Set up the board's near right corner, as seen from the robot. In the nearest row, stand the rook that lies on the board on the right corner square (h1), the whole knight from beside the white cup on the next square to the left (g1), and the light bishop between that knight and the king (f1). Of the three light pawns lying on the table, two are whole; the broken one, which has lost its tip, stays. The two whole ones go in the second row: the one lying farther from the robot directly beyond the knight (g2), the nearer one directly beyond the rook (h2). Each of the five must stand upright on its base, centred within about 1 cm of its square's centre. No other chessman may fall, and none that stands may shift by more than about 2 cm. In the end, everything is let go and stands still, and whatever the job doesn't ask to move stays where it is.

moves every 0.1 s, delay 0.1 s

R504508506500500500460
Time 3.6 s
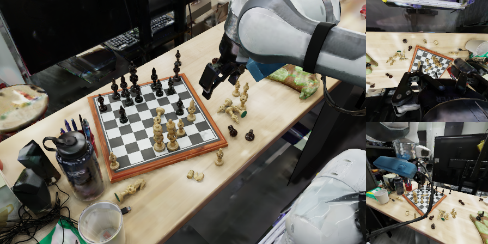C548 R523635394480598506428489432088e614581297

R508516511500501500460
R513526520501502500460
R517533528503504499460
R517531527503504499460
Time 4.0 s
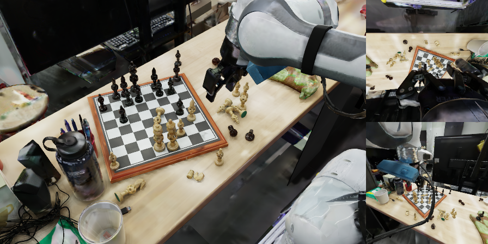C548 R525641397481598505426489434057e613581298

R518533528504504499468
R519533529504505499477
R520535530505506499487
R521537531505506498500
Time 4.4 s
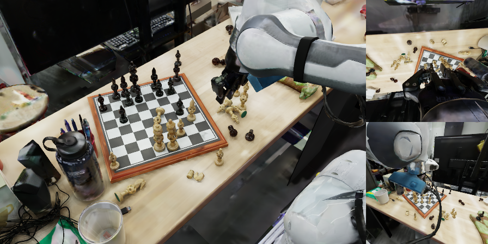C548 R530650404482598509422491438025e610579299

R522538532505507498500
R522538532505507498500
R522538532505507498500
R521538532504507499500
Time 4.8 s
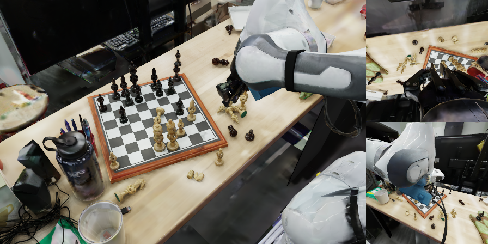C548 R535662412484598514418495444026e606576301

R521538532504507499500
R521538532504507499500
R522539532505507498500
R521537530505507498500
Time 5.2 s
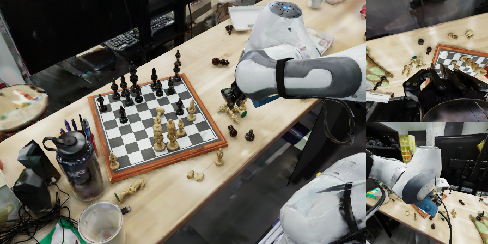C548 R540673421486597518414497450026e600572307

R519534527504506498500
R516529524503505499500
R513524521502504499500
R512519518502503499500
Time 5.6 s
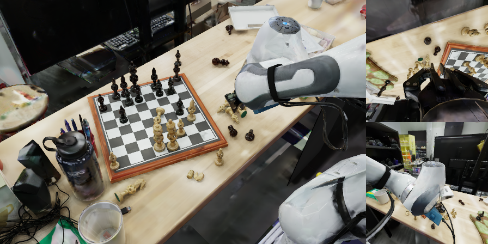C548 R544682427487597521411498454026e594569314

R510513514502502499500
R508510512
R507508510
R506508509
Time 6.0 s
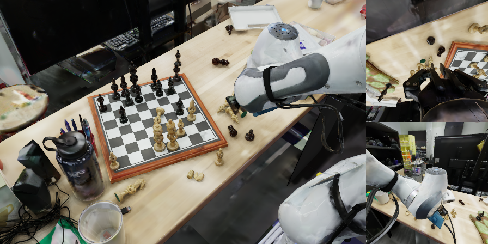C548 R546686429488597521410499456026e592567320

R506508509
R505509508
R505509508
R504507506
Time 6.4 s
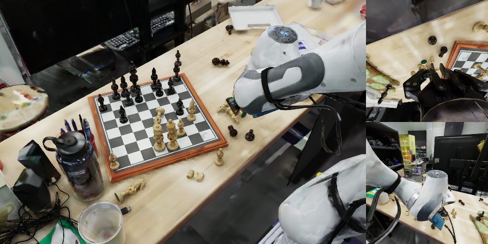C548 R546689430489597522410499457026e590567322

R503504505
R503501505
R502500504
R502499504
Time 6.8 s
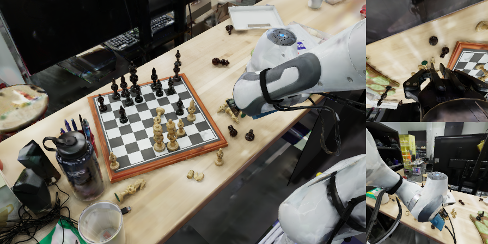C548 R547690430489597522410499457026e590566324

R502499503
R501500502
hold
hold
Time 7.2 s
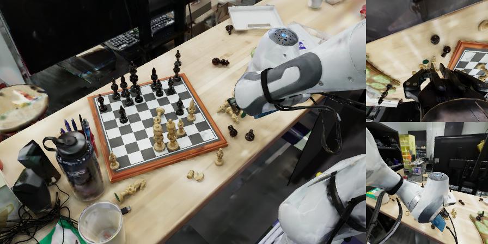C548 R548690431489597523410500456026e590566324

hold
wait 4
R502509499500499500500
R503517499500497500500
R503517499500497500500
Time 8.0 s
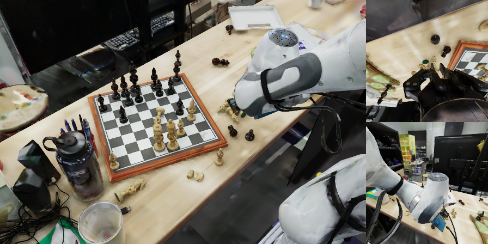C548 R548691431488597523411500455026e589566325

R502519500500496500500
R500518501500496500500
R499517501500496500500
R499513501
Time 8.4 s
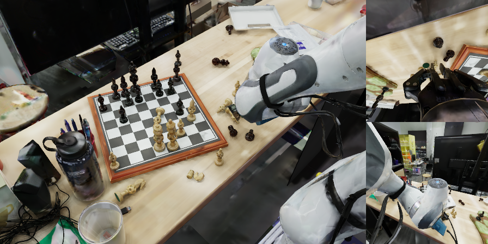C548 R548697431488597523413501451026e588566330

R499512501
R499510501
R499510501
R499510500
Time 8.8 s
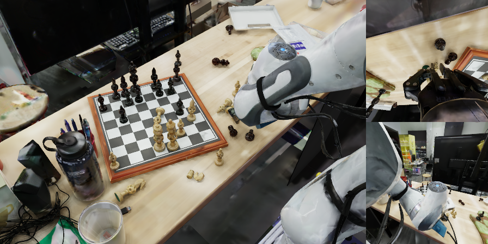C548 R548700431488597523414501450026e586566333

R499510500
R499509500
R499506501
R499504501
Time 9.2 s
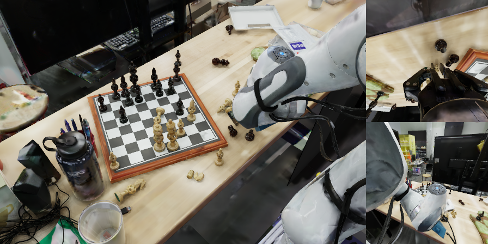C548 R548703431488597523414501450026e585566336

R499502501
hold
hold
hold
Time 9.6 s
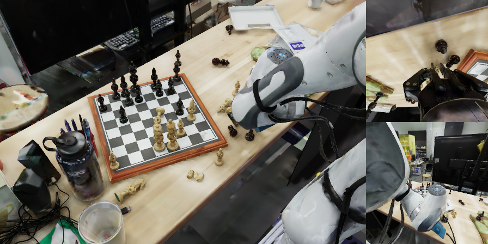C548 R548703431488597523414501450026e585566337

hold
hold
hold
hold
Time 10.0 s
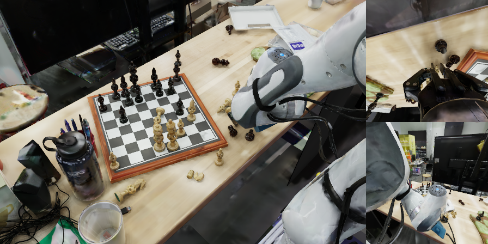C548 R548703431487597523413500450026e585566337

R499499501500500500475
R500499501500500500475
R500499501500500500479
R500499501500500500488
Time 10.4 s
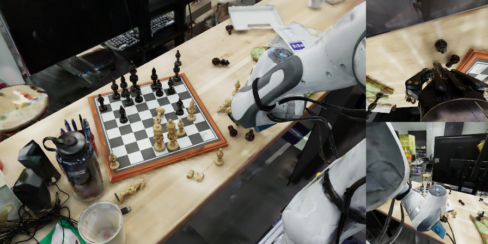C548 R548703431487597523413500450010e585566337

R500500500500500500491
R500500500500500500491
R500500500499500500491
hold
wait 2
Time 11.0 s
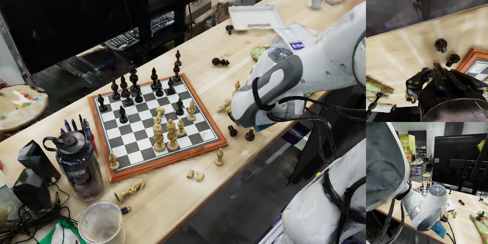C548 R548703432487596523413500450010e585566337

hold
R502491499
R503482500
R508469504499502500491
R514457507499505501491
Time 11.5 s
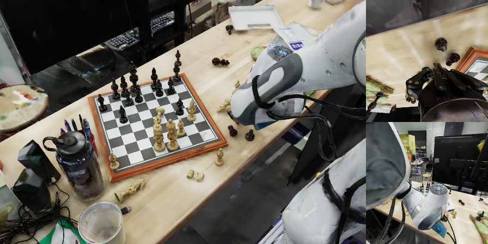C548 R548701433487597522413500450010e586566335

R521451510499509502491
R525449511499513502491
R531457513499515501491
R536467516499516500491
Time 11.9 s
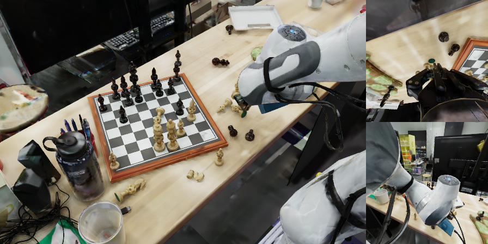C548 R554688438486597521409496459009e590566328

R532478514499514499491
R534495516500514497491
R535509517500515495491
R534516517500514494491
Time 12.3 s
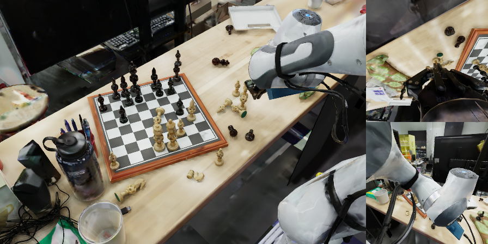C548 R563684443488597523405495471009e590566327

R534524522501511495491
R532528526502507496491
R530529526502505497491
R525528524501503498491
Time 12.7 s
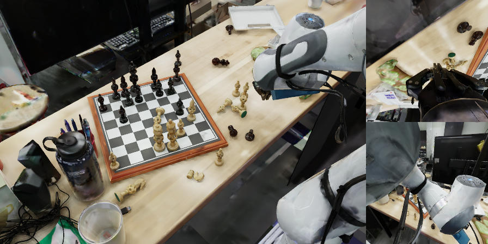C548 R572691448493597524402498479009e586566334

R519525521
R514521519
R511517517
R508512513
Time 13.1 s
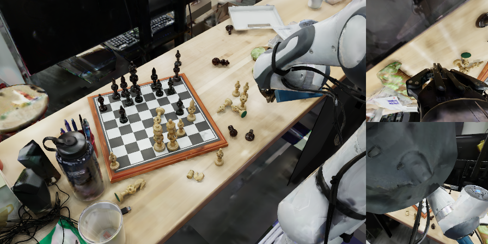C548 R576697453494597523402498480009e583567344

R506510510
R504509507
R503509505
R503510505
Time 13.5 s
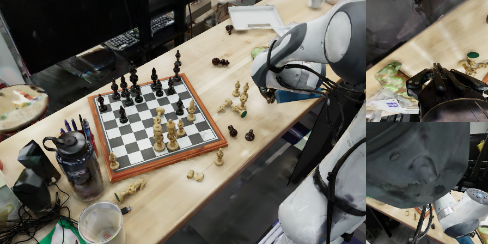C548 R577700454494597523402499480009e580567348

R504510505
R504509505
R504506504
R503503503
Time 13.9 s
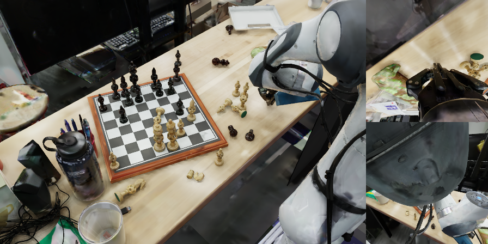C548 R578703455494597523402499480009e578568351

R503501503
R502501502
R502501502
R502501502
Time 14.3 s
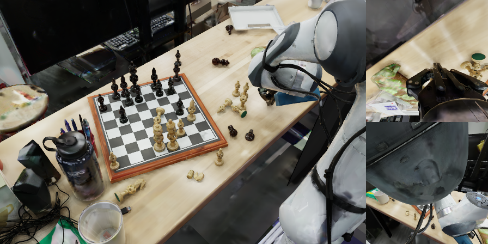C548 R578703455494597524402499480009e578568352

R502501501
hold
hold
hold
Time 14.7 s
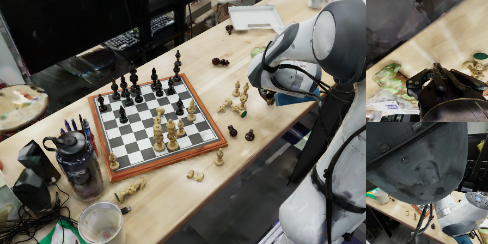C548 R578703456495597525402500480009e577568352

hold
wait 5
R500500498501500500533
R500500498501500500533
R500500498500500500532
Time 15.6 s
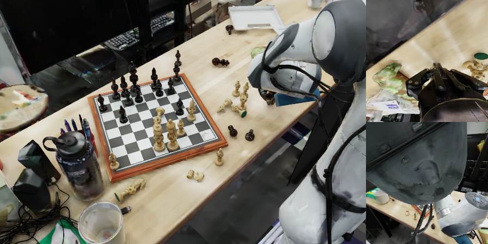C548 R579704456495597525402500480020e577568352

R499498500500500500522
R499497502500500500514
R499497502500500500505
R499497502
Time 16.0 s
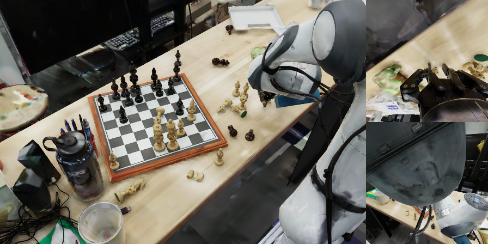C548 R579704455495597525402500480043e577568352

R499497502
R499497502
R499498501
hold
hold
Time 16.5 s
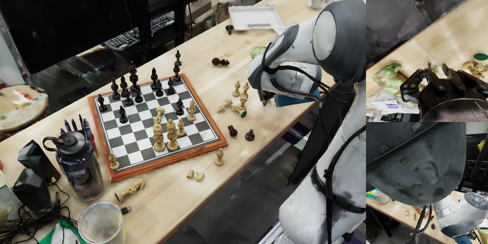C548 R578703456495597525402501480043e577568352

hold
R500497502504500502500
R499494505508499502500
R498493508513498503500
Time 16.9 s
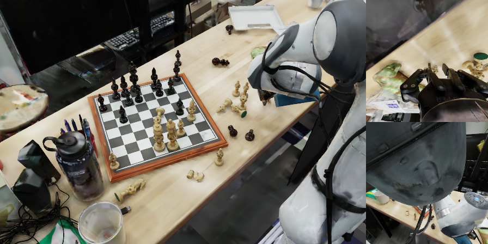C548 R578702457494596528402500481043e577568352

R498495507514498503500
R498499503513498502500
R500501504513498500500
R503502505511498499500
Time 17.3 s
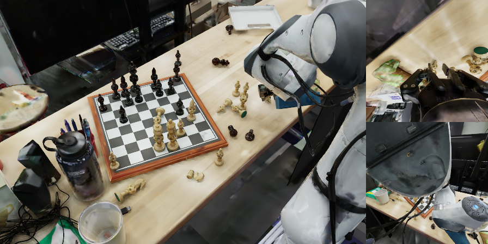C548 R577700458488591540402496481043e576568352

R503503508511498498500
R504504509509498496500
R504507510509498496500
R504510510510498496500
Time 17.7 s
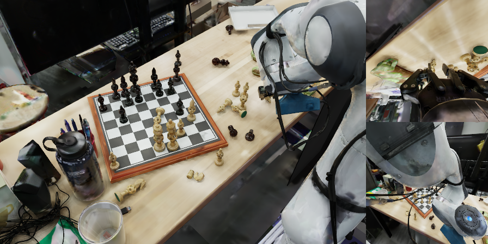C548 R576699460485586549402495479043e574569353

R505511509509499496500
R505510508506499497500
R507509507503499497500
R507508505501499497500
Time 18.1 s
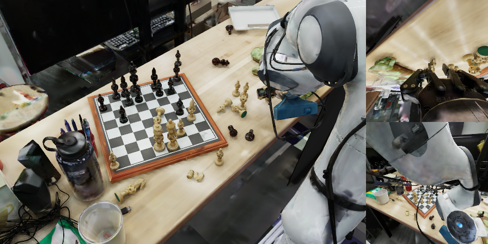C548 R575700461485582556402498478043e572569355

R506508503
R506508502
R505507501
R504505501
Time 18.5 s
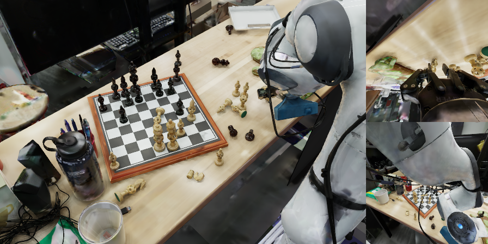C548 R576701462487582556403499478043e572570357

R502503500
hold
hold
R498498499
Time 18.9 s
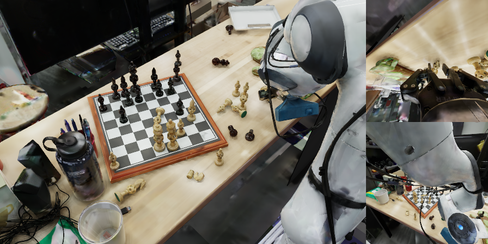C548 R577703462487582556403500478043e571570358

R498498499
R498498499
R499498499
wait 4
R499498499500500500460
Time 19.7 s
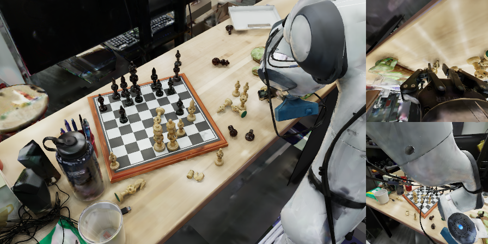C548 R577703462487582556403500477043e571570358

R499498499500500500460
R500499499500500500461
R500499499500500500470
R501500498500501500480
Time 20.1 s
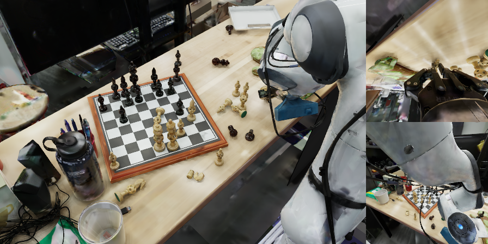C548 R577702463487582556403500477020e571570357

R501500498500500500480
R501501498500500500480
R501501498
R501501498
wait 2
R499489499
R498479498499500500490
R496473496497501500490
R489469495495503501490
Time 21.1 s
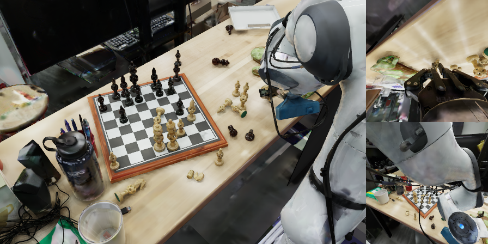C548 R578699462487582555403500477020e573569355

R489473494494503502490
R487477493494504502490
R483480490494504502490
R479477486489507504490
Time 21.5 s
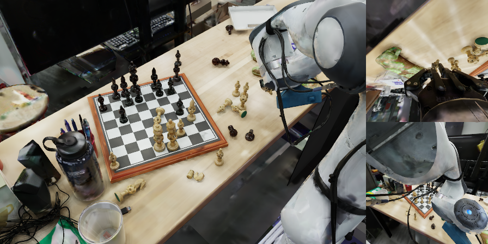C548 R576691463488585551402499479020e577567347

R476472482484510505490
R474470479478513505490e496495455
R473470474472515505490e492496459
R475473470469517504490e489498468
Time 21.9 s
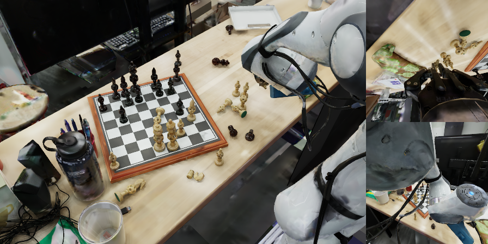C548 R568684460485590542402491484020e579566338

R477476471468519502490
R477482474470518502490
R475490478472516502490
R474498480472515502490
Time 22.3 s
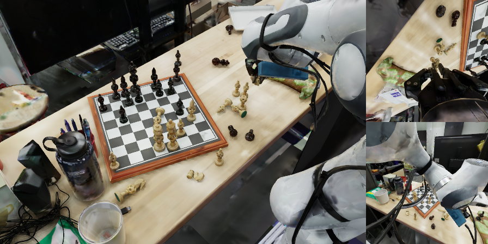C548 R559675452486597518401485502020e577565331

R473503482472514502490
R473507484471514502490
R473509486471514503490
R471511487471514504490
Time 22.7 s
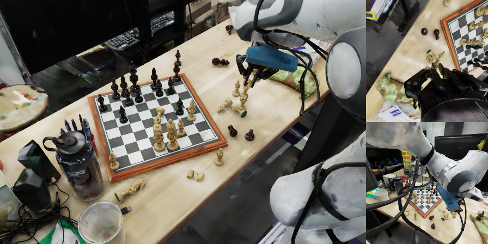C548 R552674444483598496403484517020e576566335

R469511487471513504490
R468511487471513505490
R468511487470513505490
R468511487470512505490
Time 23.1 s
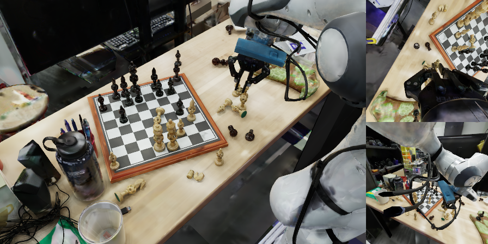C548 R543675438475593474406484531020e575567344

R469511487470512504490
R469510487470511504490
R469510487469511504490
R470510487469510504490
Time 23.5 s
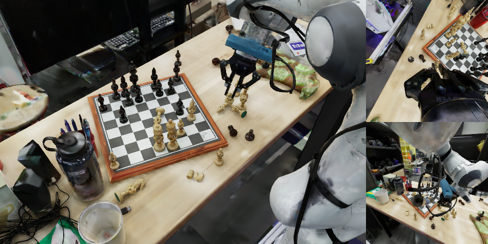C548 R535676433466582455411487544020e574569354

R470510487469509504490
R470511486469509503490
R469511485468508503490
R471513486472507502490
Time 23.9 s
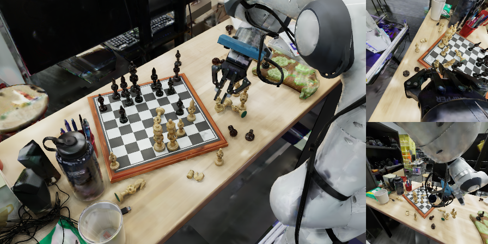C548 R527677428456566439415493553020e574573365

R474515488477505500490
R478515490481503499490
R481512490484502498490
R487508493487502498490
